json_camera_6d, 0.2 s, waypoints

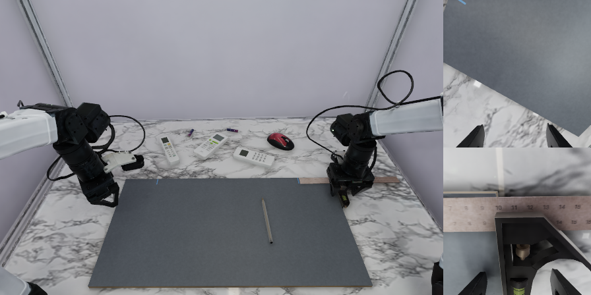R 352 129 814, 2 76 65, 100 -1 -1, 58. L -275 116 689, 15 69 71, 54 55 -64, 55. Camera 656, -1 -76 -65
{"right": {"position": [0.352, 0.129, 0.814], "rotation": [-0.004, -0.653, 0.758, 1.000, -0.015, -0.007], "gripper": 0.058}, "left": {"position": [-0.275, 0.116, 0.689], "rotation": [0.827, -0.482, 0.288, 0.541, 0.546, -0.640], "gripper": 0.055}}

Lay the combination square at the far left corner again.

{"right": {"position": [0.352, 0.129, 0.813], "rotation": [0.004, -0.653, 0.757, 1.000, -0.010, -0.015], "gripper": 0.016}, "left": {"position": [-0.275, 0.116, 0.690], "rotation": [0.826, -0.483, 0.290, 0.543, 0.545, -0.639], "gripper": 0.056}}
